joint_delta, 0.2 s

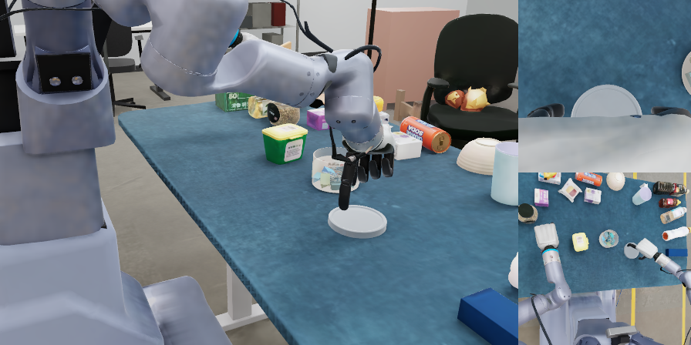R joints 23 -92 68 -66 -51 -35 -84, 420 -209 58, -32 25 -92, 64 76 -2, 94, tips -25 75 136, -35 157 141, -32 79 89, -45 82 71, -59 81 57. L joints -54 -71 -26 -111 -8 71 54, 452 252 140, 6 -30 -95, 97 23 -1, 52, tips -2 89 127, 14 134 146, 18 81 91, 33 83 75, 50 82 65. Camera -15 -868 413, 35 86 -38, 93 -38 0

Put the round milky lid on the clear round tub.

R499486496507498500489506t500500500i500500500 L519521503500512471498504m500500500
